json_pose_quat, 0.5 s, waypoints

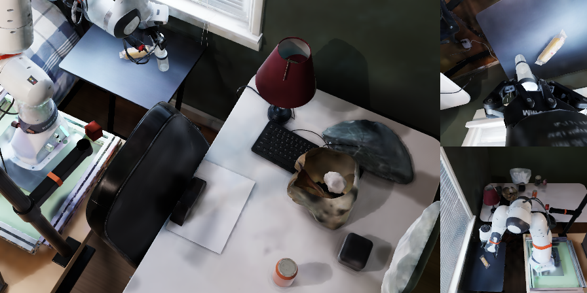R 158 484 20, 10 22 -97, -92 39 0, 44. Camera 907 -527 1541, -20 42 -88, 90 44 0
{"arm": {"position": [0.158, 0.484, 0.020], "rotation": [0.101, -0.548, 0.828, 0.067], "gripper": 0.044}}

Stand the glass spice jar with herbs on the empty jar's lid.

{"arm": {"position": [0.160, 0.488, 0.015], "rotation": [0.109, -0.543, 0.830, 0.071], "gripper": 0.020}}
